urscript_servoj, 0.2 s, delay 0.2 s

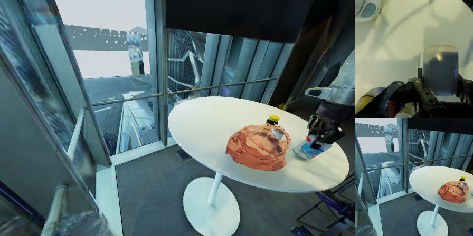R joints -4 3 -15 -151 -2 152 -51, 400 -141 83, -2 1 -100, -56 83 2, 41. Camera 381 499 383, 73 -47 -49, -53 -85 2
servoj([-0.0724, 0.0484, -0.2704, -2.6361, -0.0374, 2.6444, -0.8887])
rq_move(136)

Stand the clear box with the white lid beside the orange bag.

servoj([-0.0774, 0.1048, -0.2707, -2.6309, -0.0127, 2.7092, -0.9181])
rq_move(250)
